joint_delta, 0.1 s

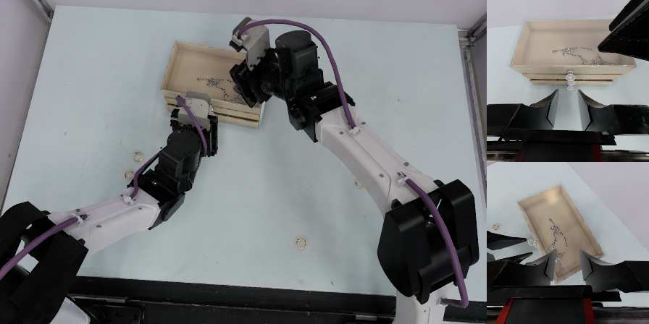R joints 27 128 101 -4 -21 -15, 518 23 124, 54 68 -49, 80 -60 5, 50. L joints -31 109 47 38 -22 -9, 434 109 67, 92 -12 -37, -13 -99 0, 41. Camera 147 1 753, 28 2 -96, 6 -100 0

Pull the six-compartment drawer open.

R500510490469496498499 L483543454594490502499
